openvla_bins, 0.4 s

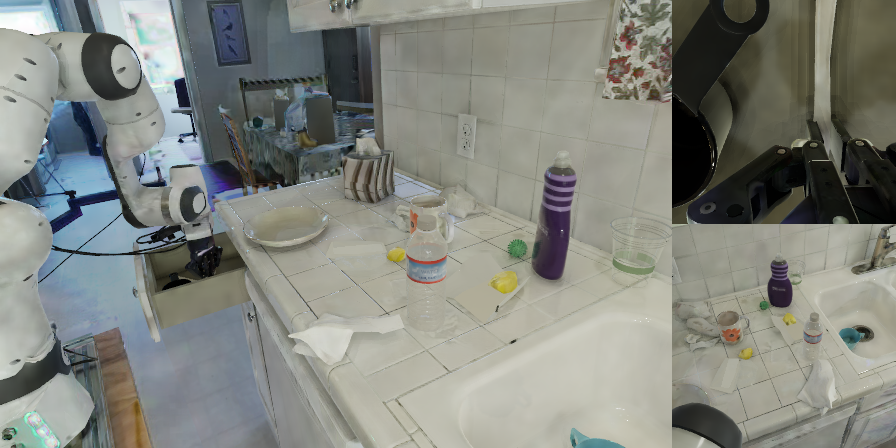R -365 165 1218, 8 92 39, 41 -38 83, 13. Camera 460, -8 -91 -41

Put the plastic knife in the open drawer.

128 128 128 128 128 128 1
